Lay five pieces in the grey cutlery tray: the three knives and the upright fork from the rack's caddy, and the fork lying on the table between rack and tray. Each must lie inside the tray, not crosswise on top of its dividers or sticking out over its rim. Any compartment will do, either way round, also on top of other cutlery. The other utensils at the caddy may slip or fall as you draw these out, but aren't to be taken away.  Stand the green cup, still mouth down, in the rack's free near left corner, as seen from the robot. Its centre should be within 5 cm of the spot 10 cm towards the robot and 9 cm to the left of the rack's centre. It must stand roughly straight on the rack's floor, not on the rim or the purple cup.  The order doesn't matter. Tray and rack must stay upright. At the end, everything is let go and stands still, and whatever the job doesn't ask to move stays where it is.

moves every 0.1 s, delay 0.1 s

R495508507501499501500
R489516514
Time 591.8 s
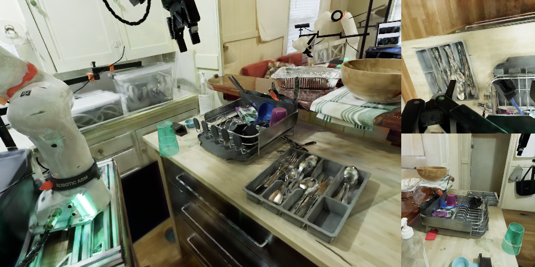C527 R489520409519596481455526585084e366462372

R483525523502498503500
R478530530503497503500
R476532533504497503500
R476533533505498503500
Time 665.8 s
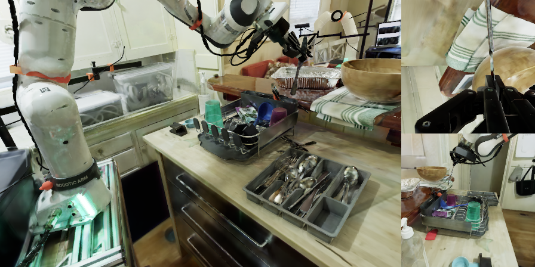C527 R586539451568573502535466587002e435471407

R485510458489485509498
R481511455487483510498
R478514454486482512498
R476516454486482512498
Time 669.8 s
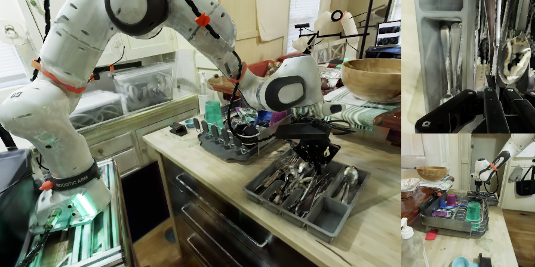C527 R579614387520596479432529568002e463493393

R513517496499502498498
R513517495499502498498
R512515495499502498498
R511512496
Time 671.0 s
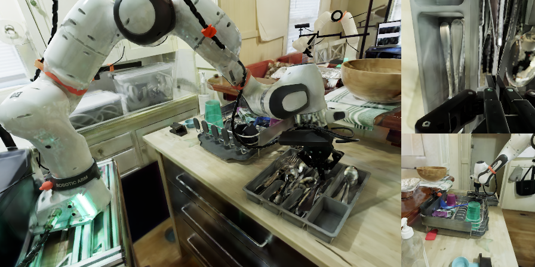C527 R582619387521595479434530569002e466498393

R500498499
R499497499
R499497499
R498498499
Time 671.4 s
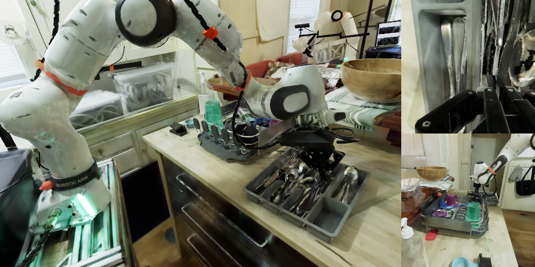C527 R583619386522595479434531569002e466498393

R498498499
R498498499
R497498499
R497498499
R497499500
R497499500
R497499500
R497499500
R497499500
R497499501
R497499501
R497499501500500500514
R497499501500500501509
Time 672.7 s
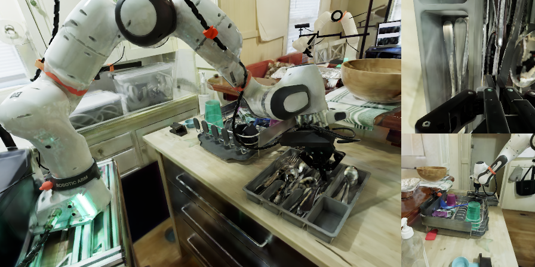C527 R583619386522595478434531569003e466498393

R497499501500500501507
R497499501
R497500501
R498500500
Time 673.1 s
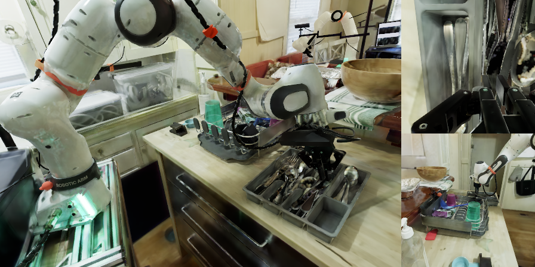C527 R583618386522595478434531568010e466498393

R498501500
hold
hold
hold
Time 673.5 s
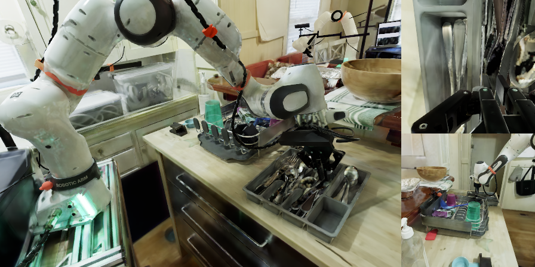C527 R582618386521595478434531569010e466498393

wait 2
R500492502
R499484503
R497463508
R493446512501500499500
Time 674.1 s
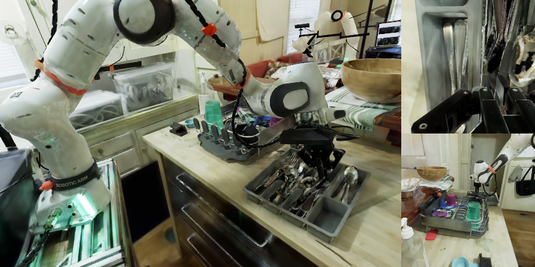C527 R582615386521595478434531569010e464495394

R489440527501499496500
R485441540502498494500
R482455546502498494535
R481469547502498494535
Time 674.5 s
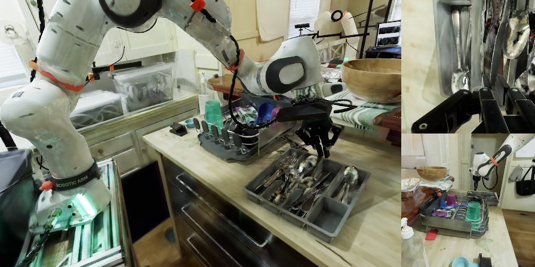C527 R581597396526594480434533568014e458487395

R484478543501499493532
R488482540501499492523
R492482539502499491514
R493481539502498491506
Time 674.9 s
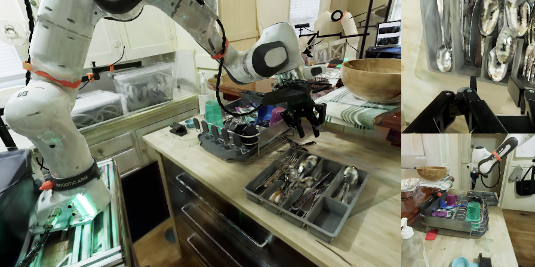C527 R576591409530593480435535567043e452481399

R494479539502498491500
R494478540502498490500
R495478541503498490500
R494478542503498490500
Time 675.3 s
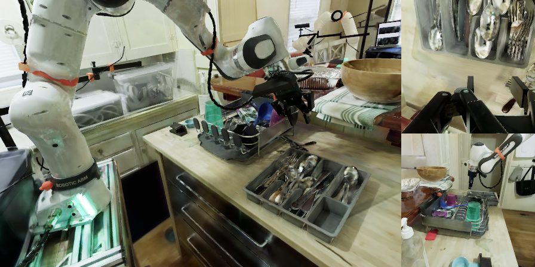C527 R574584423538591482437540566046e446477402

R494478542503498491500
R495478541503498491500
R495478542503498491500
R496478542503498491500
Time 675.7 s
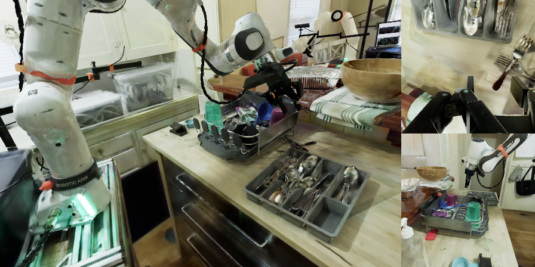C527 R571578436545588485438543566046e442474405

R496479542503497491500
R496479543503497491500
R496480544503497490500
R496480544503498490500
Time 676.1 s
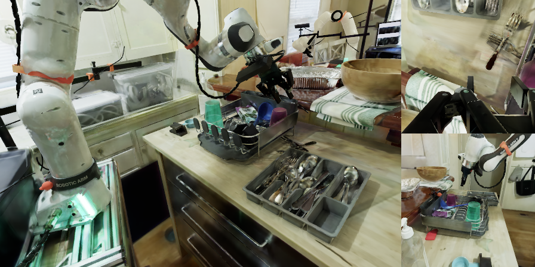C527 R569571448552585487440547565046e438473408

R497482546503497491500
R498484548503497491500
R500485548503497491500
R504487550503497490500
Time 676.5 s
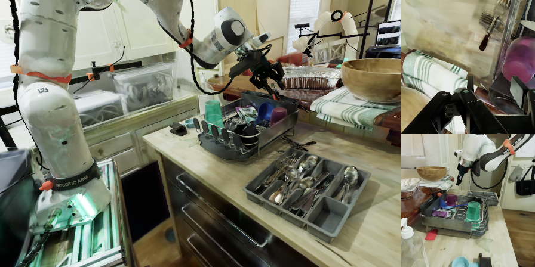C527 R565567461558581489442550565046e435472411

R506490552503497490500
R508493553503497490500
R511499556503497490500
R513504557502497490500
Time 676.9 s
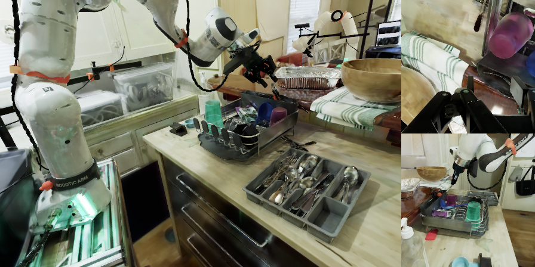C527 R563563474564576492445553565046e433473415

R515507558502497491500
R516510559502497491500
R517511560502497490500
R518512559502497490500
